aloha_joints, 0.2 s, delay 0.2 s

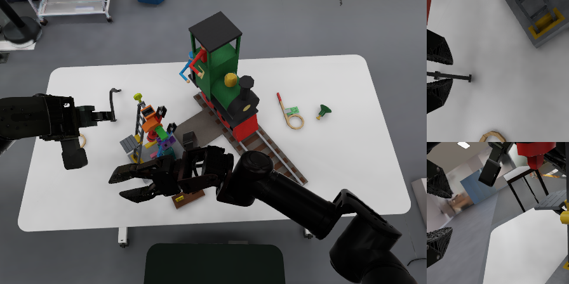R joints -39 -18 62 -89 -160 27 -37, 319 234 192, -13 94 -30, -47 -33 -82, 44. L joints -64 60 -70 -82 -69 -43 -31, 569 337 91, 48 -10 -87, -6 99 -14, 22. Camera 161 -12 856, 39 1 -92, 0 -100 -1
[-1.118, 1.041, -1.225, -1.427, -1.208, -0.756, -0.540, 0.23, -0.676, -0.323, 1.079, -1.559, -2.798, 0.466, -0.644, 0.46]

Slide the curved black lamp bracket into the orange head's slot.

[-1.178, 0.917, -1.274, -1.291, -1.294, -0.813, -0.569, 0.24, -0.676, -0.323, 1.079, -1.559, -2.798, 0.466, -0.644, 0.47]
